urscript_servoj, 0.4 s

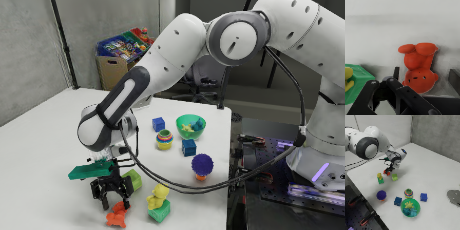R joints 5 66 9 -78 24 124 82, 601 233 28, -33 41 -85, 94 10 -32, 79. Camera 326 550 640, 21 -81 -54, -97 -26 0
servoj([0.0879, 1.1450, 0.1604, -1.3553, 0.4125, 2.1626, 1.4396])
rq_move(26)

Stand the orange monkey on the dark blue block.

servoj([0.0879, 1.1463, 0.1604, -1.3548, 0.4125, 2.1609, 1.4363])
rq_move(197)
